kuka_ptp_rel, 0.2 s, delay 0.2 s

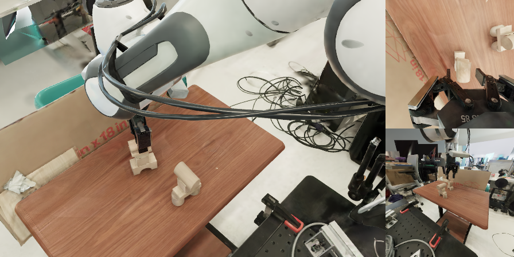R joints -2 27 6 -109 -4 136 -63, 627 47 107, 0 1 -100, -94 35 1, 60. Camera 161 310 736, 49 -45 -75, -68 -73 0

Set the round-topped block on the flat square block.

PTP_REL {A1 -0.12, A2 -2.69, A3 0.18, A4 -0.91, A5 0.24, A6 -1.76, A7 -0.11}
GRIP(87.9)
